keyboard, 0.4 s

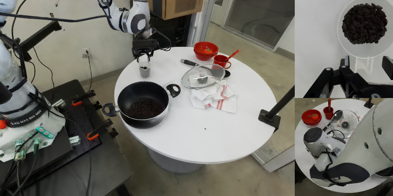R -48 562 831, -2 100 -2, -100 -2 -8, 59. Camera 634, -3 74 67, 100 4 0

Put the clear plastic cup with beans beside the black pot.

> x59
